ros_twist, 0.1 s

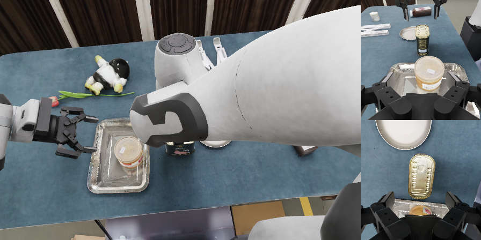R 357 -27 146, -1 4 -100, -100 -8 0, 85. L 362 201 139, 3 -84 -55, -100 -1 -4, 85. Camera 4 -16 824, 49 -4 -87, -10 -100 -1

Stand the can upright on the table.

right_twist: {linear: {x: -0.005, y: 0.006, z: 0.002}, angular: {x: 0.00, y: 0.00, z: 0.00}}
right_gripper: {position: 0.085}
left_twist: {linear: {x: -0.001, y: 0.021, z: -0.018}, angular: {x: -0.11, y: -0.02, z: -0.02}}
left_gripper: {position: 0.085}
